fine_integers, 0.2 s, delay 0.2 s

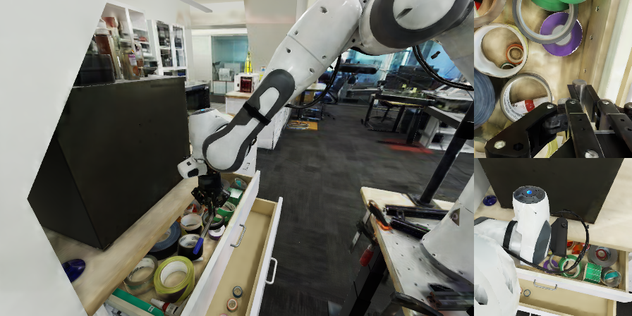R 650 9 2, -6 1 -100, -99 -9 6, 14. Camera 420 471 469, 27 -85 -45, -95 -32 3
65035,901,237,22977,-20949,-799,1394

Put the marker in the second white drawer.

54897,-1140,-95,23522,-23062,2099,21
